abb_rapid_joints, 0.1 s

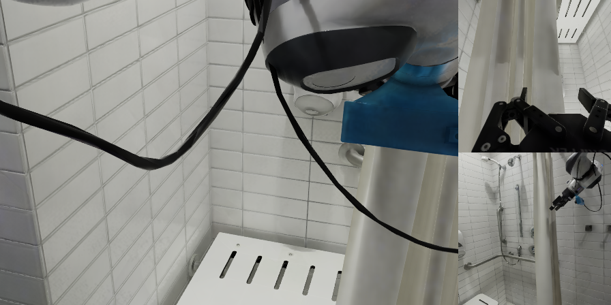R joints 16 -14 -31 -126 44 149 -68, 619 -128 921, 73 27 -63, -34 94 2, 85. Camera -18 -346 1156, 72 55 -43, 61 -80 0
MoveAbsJ [16.0,-14.3,-30.9,-125.7,44.5,149.3,-68.4], vmax, fine, tool0;
g_MoveTo 84.6;

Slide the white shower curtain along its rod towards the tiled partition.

MoveAbsJ [16.9,-13.6,-31.7,-124.8,46.5,149.8,-70.9], vmax, fine, tool0;
